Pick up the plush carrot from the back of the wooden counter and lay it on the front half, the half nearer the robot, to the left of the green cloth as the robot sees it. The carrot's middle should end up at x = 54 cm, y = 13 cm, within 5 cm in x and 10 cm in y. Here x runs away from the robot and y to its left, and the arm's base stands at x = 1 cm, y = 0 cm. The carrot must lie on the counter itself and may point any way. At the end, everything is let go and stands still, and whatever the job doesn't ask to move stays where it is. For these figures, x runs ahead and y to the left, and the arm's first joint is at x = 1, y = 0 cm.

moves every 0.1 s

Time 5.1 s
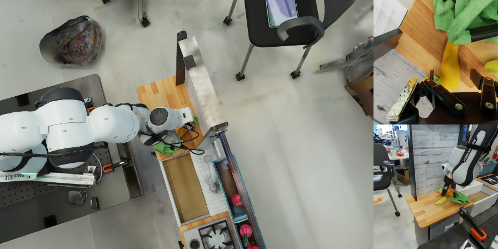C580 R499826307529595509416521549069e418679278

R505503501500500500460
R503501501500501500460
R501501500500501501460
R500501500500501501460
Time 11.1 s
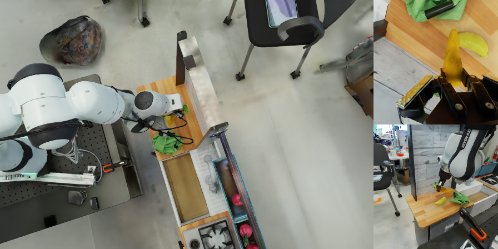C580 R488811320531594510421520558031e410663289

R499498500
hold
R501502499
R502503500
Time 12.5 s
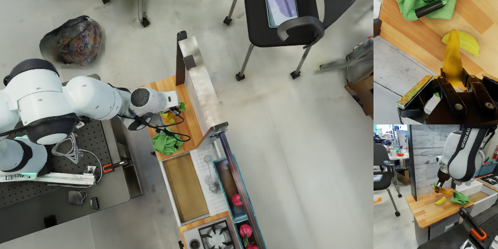C580 R485811323531594511421520558031e409662292

R465494522
R463493520
R462492519
R467491514
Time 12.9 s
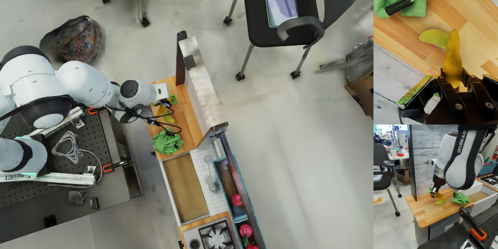C580 R475812331531594511420519557031e404661301

R465497515
R464502517
R470502513
R472512513
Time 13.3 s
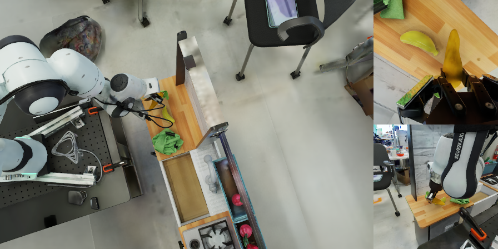C580 R464813338531595511420519557031e398661309

R475522512
R482529508
R488533505
R496528502
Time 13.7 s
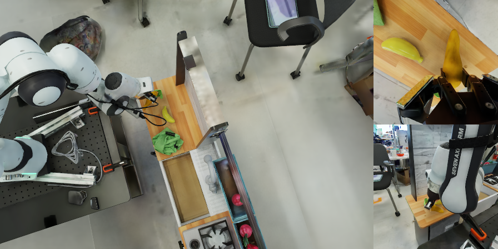C580 R457821341530595510420519558031e396666315

R503522502
R506515502
R507509503
R506505503500500498540
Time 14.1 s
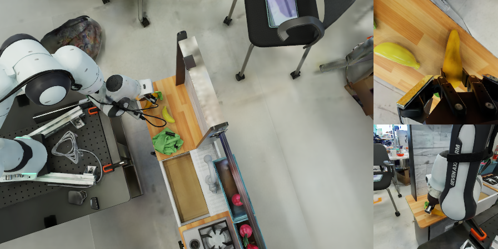C580 R457826341530595510421519558031e397670316

R504503503500500498540
R503501503500500498540
R502501503500500499534
R502501502500500499526
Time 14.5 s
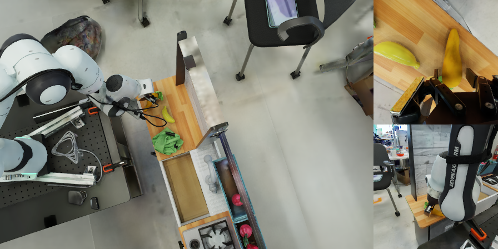C580 R458826341531595510421520558055e397671317

R503501502500500499517
R499493500500500499512
R495484499
R491475498500500500505
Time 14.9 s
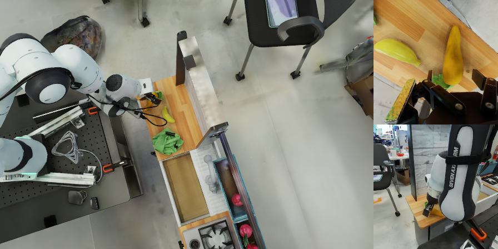C580 R458825341532594511421521557076e396670317

R486467495
R484460494
R483455493
R483451492499500502506
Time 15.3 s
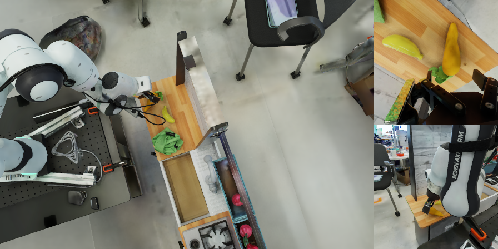C580 R457819342533594511421521557078e394665317

R482448491499500502506
R482451491499500503507
R482456490498500503500
R484468490497499503500
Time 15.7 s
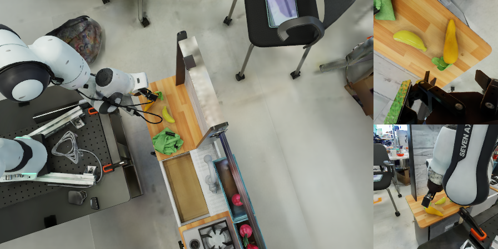C580 R456807342534593512422521559085e390655315

R485479491497499503500
R487487492497498503500
R488492492498499503500
R490493493498499503500
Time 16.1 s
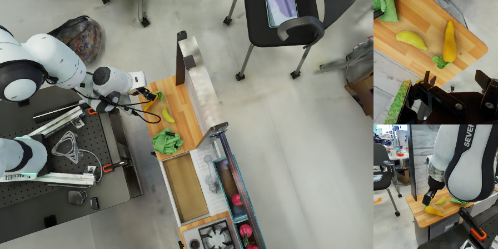C580 R455803341534593511422521559085e388651314

R491493493498499503500
R493493495498498502500
R495493497
R497495499
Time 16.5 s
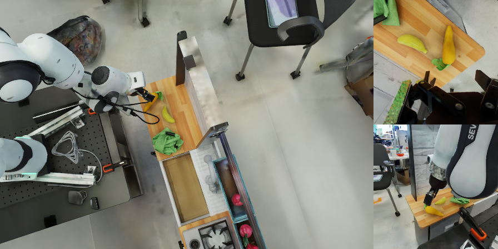C580 R453802340532594510421521558085e387649313

R498498500
hold
R500503501
R501503501
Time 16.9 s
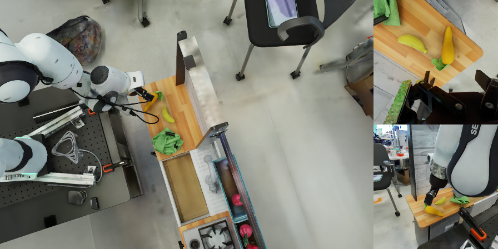C580 R452801339532594510421521557085e387648312

R502503501
R502503501
R502503501
R502503501
R502503501
R502503501
R502503501
R502502501
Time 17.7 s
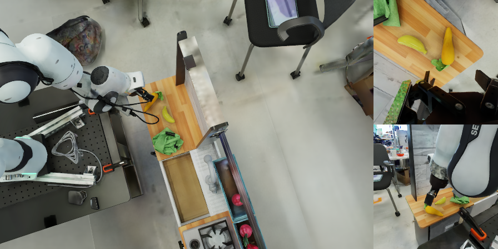C580 R452801339531594510421520557085e387648312

R502501502
R502501502
R502500502
hold
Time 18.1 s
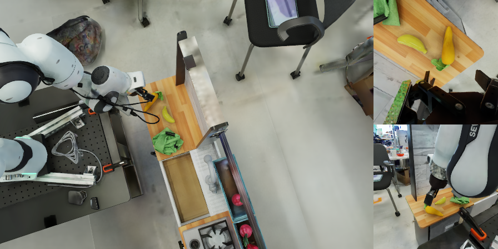C580 R453802340532594510420521557085e387648312

hold
hold
hold
hold
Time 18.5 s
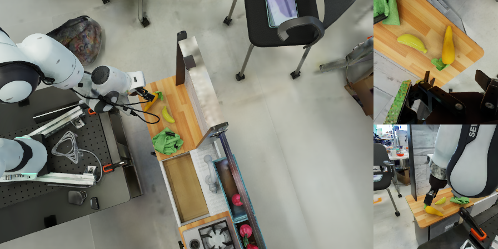C580 R453802340532594510420521557085e387648312

done
